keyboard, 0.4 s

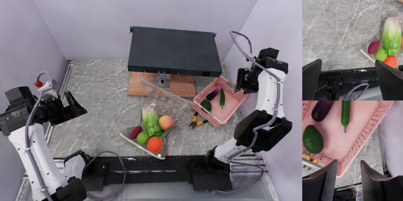R 457 632 446, 15 90 41, 97 -6 -23, 38. L -301 595 291, 26 72 64, 89 -43 12, 88. Camera 855, 2 86 52, 100 -2 0

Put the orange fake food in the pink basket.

R> a43 r20 s74 k2 q22 l4 z24
